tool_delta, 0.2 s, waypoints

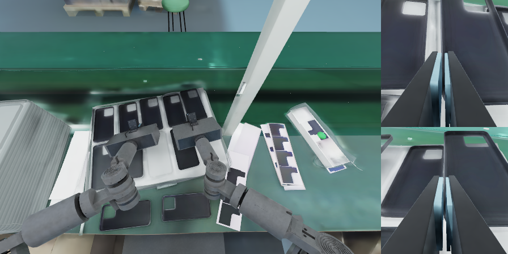R -4 523 330, -25 48 84, 96 0 28, 1. L -188 530 291, -8 64 77, 96 -15 22, 2. Camera 625, 0 87 48, 100 -1 0

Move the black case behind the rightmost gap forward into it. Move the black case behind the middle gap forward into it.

R445506415499500500499 L435502427500500501498
